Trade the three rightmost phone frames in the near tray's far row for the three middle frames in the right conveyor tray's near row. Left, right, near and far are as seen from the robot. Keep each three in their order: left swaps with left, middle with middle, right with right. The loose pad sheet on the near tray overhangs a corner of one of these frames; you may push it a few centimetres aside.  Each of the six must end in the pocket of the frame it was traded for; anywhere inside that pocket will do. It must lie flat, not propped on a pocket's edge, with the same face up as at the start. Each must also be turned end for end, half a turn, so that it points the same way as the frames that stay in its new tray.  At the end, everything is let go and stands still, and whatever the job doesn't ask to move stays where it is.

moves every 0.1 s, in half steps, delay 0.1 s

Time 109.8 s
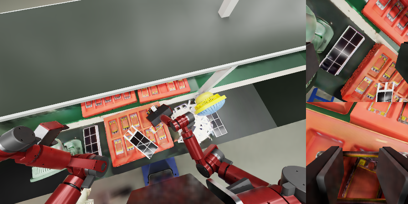C572 R498705301460578549578500562031e568670218 L385655256491596526556484581078e422644224

R505500503500514500506e503502507
R505500503500512500506e505504511
R507500507501512498506
R503500502500508500506
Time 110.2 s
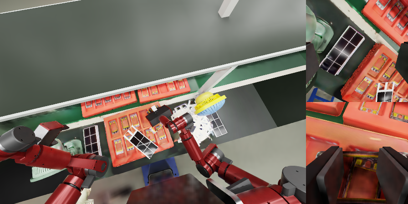C572 R499705302466577553584500554031e568671218 L385655256491596526556484581078e422644224

R503498502500506500506
R505500503500510500506e503502509
R505500503500512500506e504502512
R508500506501512498506
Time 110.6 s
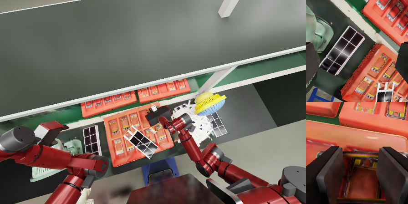C572 R499705302469577555588501548031e568670218 L385655256491596526556484581078e422644224

R507500505501512498506
R503500502500512500506
R503498502500512500506
R505498503500512500506e501500516
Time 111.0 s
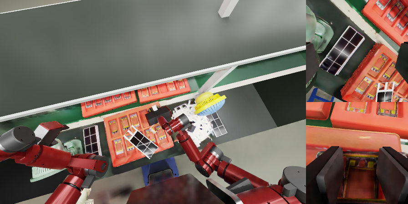C572 R501705303475577558592500539031e567670219 L385655256491596526556484581078e422644224

R503500502500510500506e506502519
R505500506501504498506
R502498504500500500506
R502500501500500500506
